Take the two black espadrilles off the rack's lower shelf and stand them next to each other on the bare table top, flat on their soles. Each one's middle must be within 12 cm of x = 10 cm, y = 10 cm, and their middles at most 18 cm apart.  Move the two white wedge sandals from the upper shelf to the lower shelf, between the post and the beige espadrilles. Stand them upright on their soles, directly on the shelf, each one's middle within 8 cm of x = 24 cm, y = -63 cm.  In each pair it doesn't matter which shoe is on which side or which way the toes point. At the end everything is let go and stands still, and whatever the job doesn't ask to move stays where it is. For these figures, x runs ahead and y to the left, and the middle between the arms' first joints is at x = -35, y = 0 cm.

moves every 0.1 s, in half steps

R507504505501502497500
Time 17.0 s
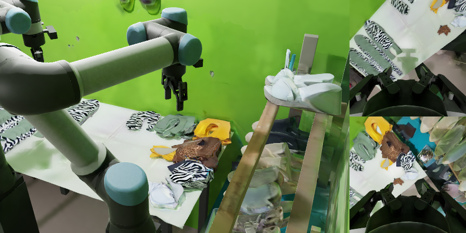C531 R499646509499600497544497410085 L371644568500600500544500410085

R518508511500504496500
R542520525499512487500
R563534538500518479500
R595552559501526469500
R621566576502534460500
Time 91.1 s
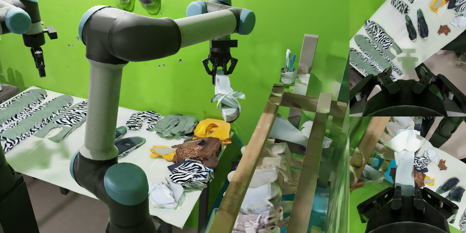C531 R540649554504597476401500485025 L371644568500600500544500410085

R382638555496376497490
R385636553497378499490
R412626540496386497490
R439616530496392497490
R479602512495402496490
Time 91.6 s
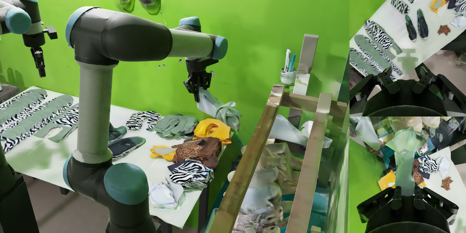C531 R526670561518597482428500430025 L371644568500600500544500410085

R511590496497412495490
R530570488497430495490
R537554484497446495490
R531534485498464497490
R522520490499478498490
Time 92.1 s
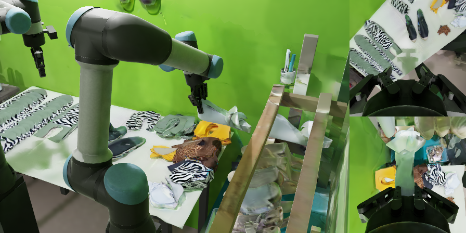C531 R529680560525596488457500410025 L371644568500600500544500410085

R512510493499488498490
R507504496
R503500498
hold
hold
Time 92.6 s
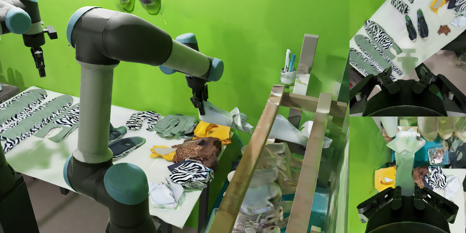C531 R530681560526596489460500408025 L371644568500600500544500410085

hold
hold
hold
R511500496
R522504490499502498490
R555508476497502495490
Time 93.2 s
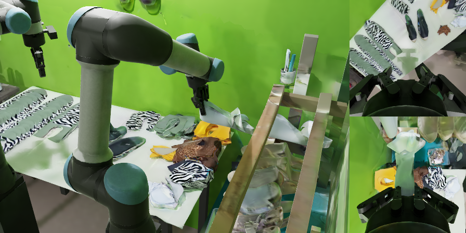C531 R531681559526596489460500408025 L371644568500600500544500410085

R583512465497502490490
R612516451495500491490
R631518443495500491490
R644516437496500493490
R651516434497500495490
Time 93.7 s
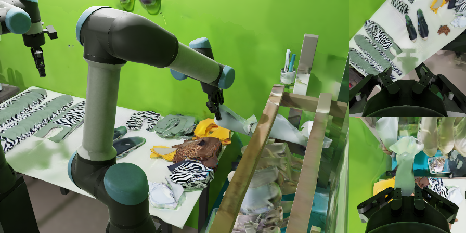C531 R547683552531594487460500408025 L371644568500600500544500410085

R645512435
R638512439498500497490
R626510443
R618508449
R602510461
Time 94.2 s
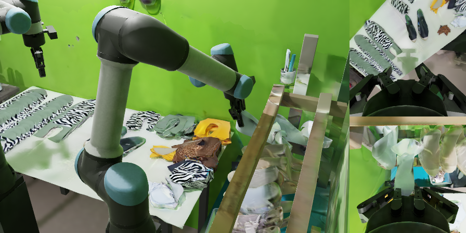C531 R567685543532594486460500408025 L371644568500600500544500410085

R587514472502500503490
R564520483
R542526490504500507490
R525524495503500505490
R500500500500500500490
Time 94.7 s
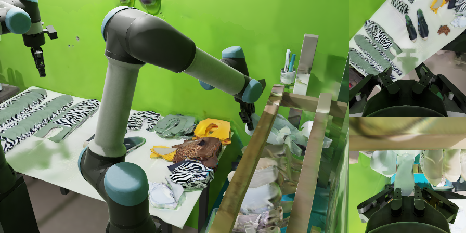C531 R575686541531594487460500408025 L371644568500600500544500410085

hold
R492492502
R489492501
R489494501
R492496502
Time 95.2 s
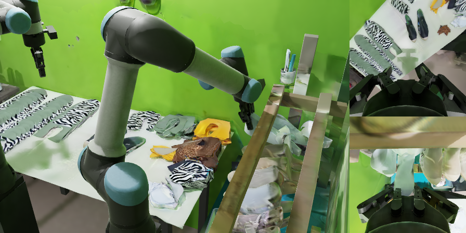C531 R574686541531594486460500408025 L371644568500600500544500410085

R494496501
R497498502
R497498502
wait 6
R500502500498500497490
R498506501498500492490
R495510503496500489490
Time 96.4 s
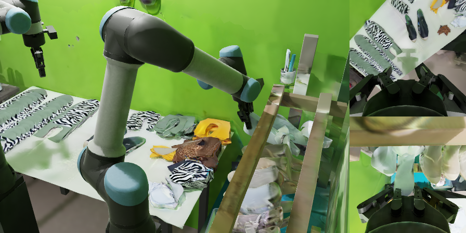C531 R573685541532594486460500408025 L371644568500600500544500410085

R493516504493500483490
R493518504492498482490
R491522505491498480490
R492522502491498480490
R492522502491498480490
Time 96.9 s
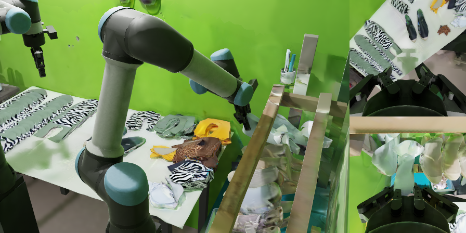C531 R572687542541589483461500408025 L371644568500600500544500410085

R497520499492498482490
R503518498493498483490
R515514494493498488490
R525510491496498493490
R532506487
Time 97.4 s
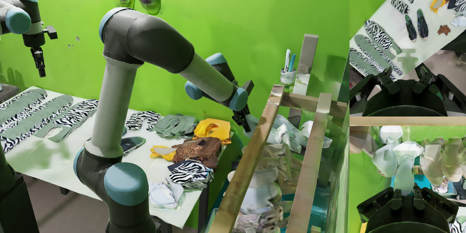C531 R573689542548585481462501408025 L371644568500600500544500410085

R537504484498498501490
R533502486501498506490
R500500500500500500490
R500500500500500500490
R490496503
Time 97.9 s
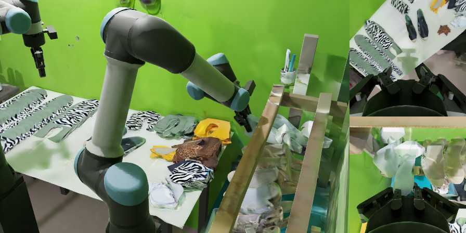C531 R574689542548586482464501407025 L371644568500600500544500410085

R484502504
R486504503
R489504501
R493504499
R497502499
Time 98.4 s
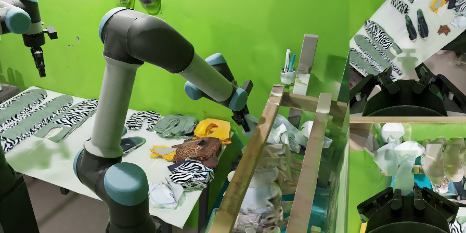C531 R572689543548586482463501407025 L371644568500600500544500410085

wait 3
R498506501496500493490
R495510503491500484490
R493516504488500475490
R489520504487500468490
R487524505485500465490
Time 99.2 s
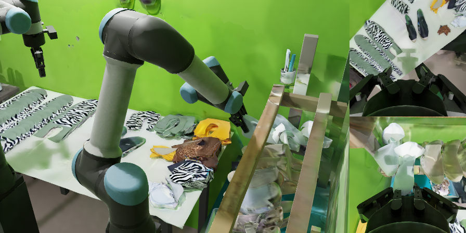C531 R571690543556580478463500407025 L371644568500600500544500410085

R487526505486500462490
R490522506488500470490
R490522506488500470490
R491522505488500470490
R497510502490500478490
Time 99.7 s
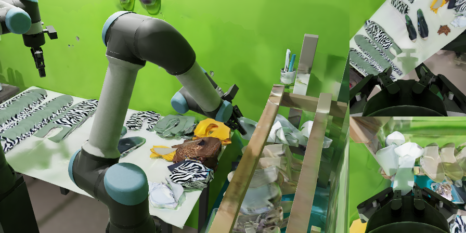C531 R569693544568568473463500407025 L371644568500600500544500410085

R503500498493500483490
R505496497495500491490
R513492495
R517490493
R523488492501498502490
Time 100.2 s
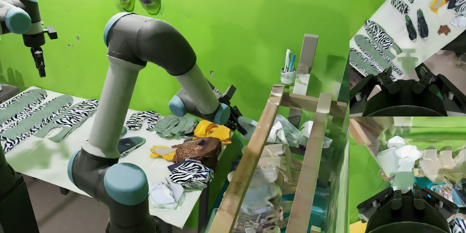C531 R570693543572564472464500407025 L371644568500600500544500410085

R526486490
R526484490
R526484490503498505490
R526486490504498507490
R525486491503498510490
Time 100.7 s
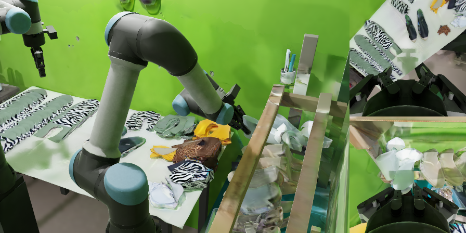C531 R573691542571566473464500407025 L371644568500600500544500410085

R525488491503498510490
R524488493503500510490
R522488494505500509490
R520488495504500511490
R519490496506500515490
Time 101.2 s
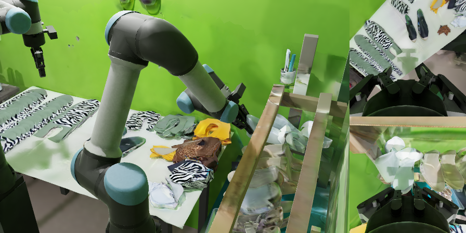C531 R576690540567570475465499406025 L371644568500600500544500410085

R516490496507500517490
R516490496507500517490
R514490497507500517490
R512492498505500513490
R511492499505500513490
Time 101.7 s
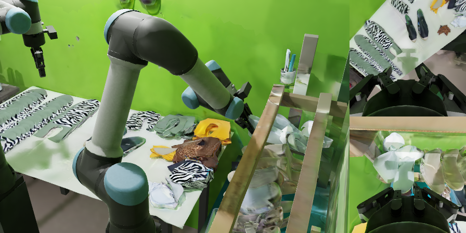C531 R577689540561576477465499406025 L371644568500600500544500410085

R511494499505500513490
R511494499506500515490
R513494499507500517490
R513492499507500517490
R511492499508500514490
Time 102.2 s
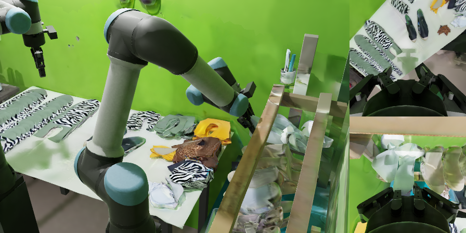C531 R578689539554581479465499406025 L371644568500600500544500410085

R509496500506500510490
R507498501504500507490
R507500501503500505490
R507500501
R507502501
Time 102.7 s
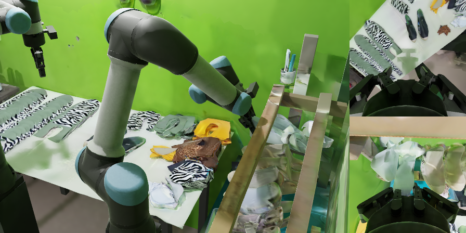C531 R578690539551584481465499406025 L371644568500600500544500410085

R507502501
R507502501
R505500502
R505500502
R505500502
R505500502
R505500502
R505500502
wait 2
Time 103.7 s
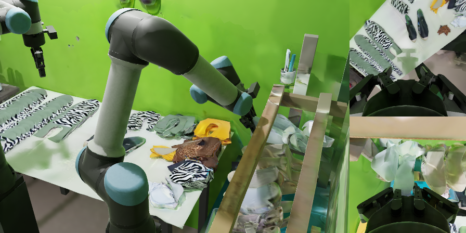C531 R579690539551584481465500406025 L371644568500600500544500410085

hold
hold
hold
R497500499500500500540
R497500499500500500540
R497500499500500500540
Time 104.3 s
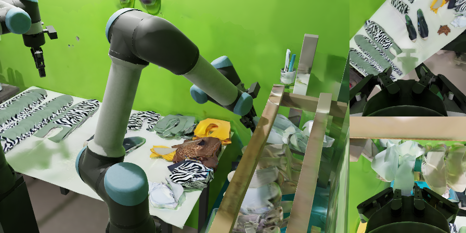C531 R579690540551584481465500406028 L371644568500600500544500410085

R497500499500500500540
R497500499500500500540
R497500499500500500527
R497500499500500500513
R497500499500500500507
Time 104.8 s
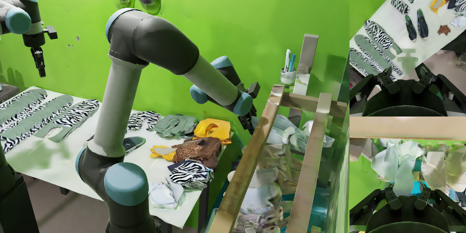C531 R579690539551584481465500406071 L371644568500600500544500410085

hold
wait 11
R493498504
R483496507
R460490518
R436484529
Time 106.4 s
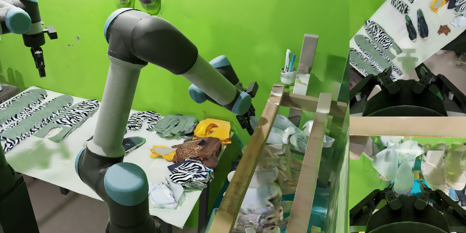C531 R577689540551584481465500406072 L371644568500600500544500410085

R408472540
R387462548499504498500
R368446556498506497509
R357434560498508497509
R365432558497508495512
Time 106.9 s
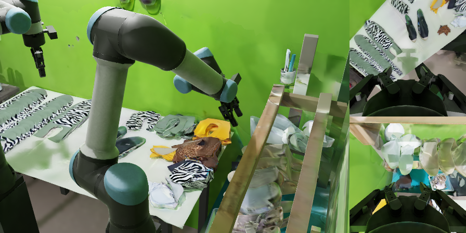C531 R560683548551583480463500407075 L371644568500600500544500410085

R375432555497508495512
R402444542500506496506
R426456532500506496500
R452470520
R473482513
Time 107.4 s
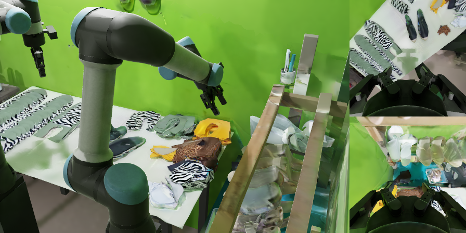C531 R546676554552582477460500408084 L371644568500600500544500410085

R486488508
R493494504
R497494504
R499496503
R501496502
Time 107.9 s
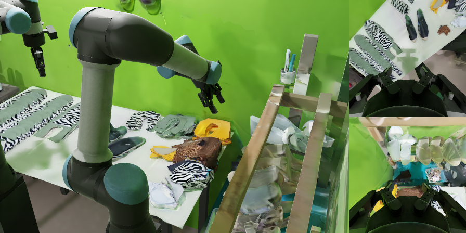C531 R545675554553582477460500409085 L371644568500600500544500410085

hold
hold
hold
hold
hold
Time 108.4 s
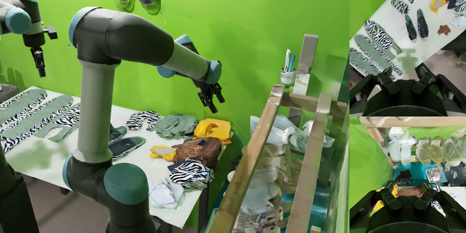C531 R545674554553582477460500409085 L371644568500600500544500410085

hold
hold
hold
hold
hold
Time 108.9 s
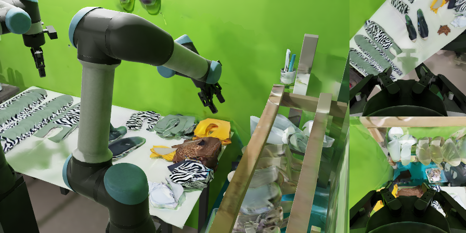C531 R545674554553582477460500409085 L371644568500600500544500410085

hold
hold
hold
hold
hold
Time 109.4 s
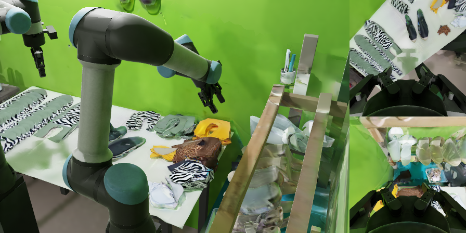C531 R545674554553582477460500409085 L371644568500600500544500410085

done
